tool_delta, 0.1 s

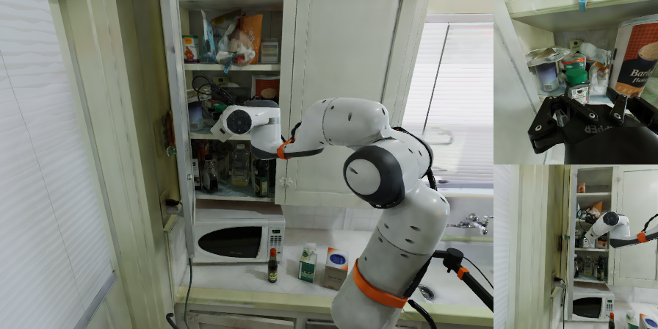R -65 215 1080, -14 14 98, 99 4 13, 86. Camera 978, 0 37 93, 100 0 0

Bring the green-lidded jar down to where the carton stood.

R538483493505488496501
